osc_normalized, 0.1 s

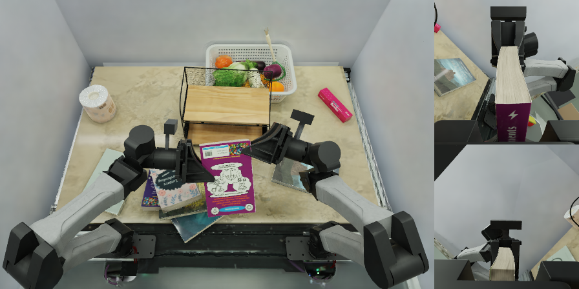R 193 -61 301, 19 95 25, 66 6 -75, 21. L 136 30 255, -2 -99 -10, -66 -6 75, 22. Camera -154 8 959, 49 0 -87, 1 -100 0

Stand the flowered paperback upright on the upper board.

[-0.010, 0.009, 0.051, 0.013, -0.159, -0.003, 1.00, 0.021, 0.011, 0.039, 0.011, -0.159, -0.001, 1.00]
